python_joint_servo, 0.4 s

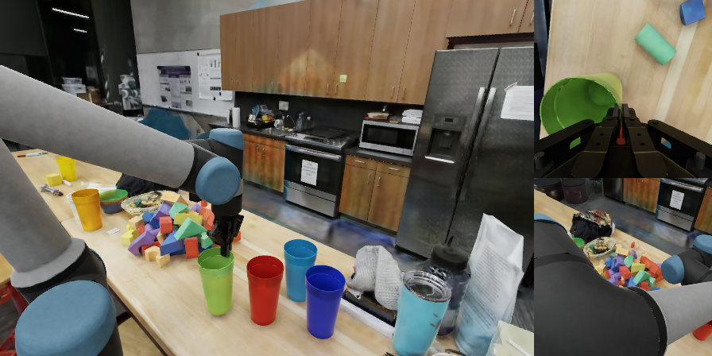R joints -208 -105 133 -115 -91 -117, 345 -35 155, -5 0 -100, 100 -1 -5, 3. Camera -145 -393 562, 84 42 -33, 46 -89 2
arm.servo_j([-3.623, -1.839, 2.329, -2.012, -1.594, -2.039])
arm.gripper.move(0.003)

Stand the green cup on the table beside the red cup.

arm.servo_j([-3.615, -1.831, 2.330, -2.018, -1.602, -2.038])
arm.gripper.move(0.030)
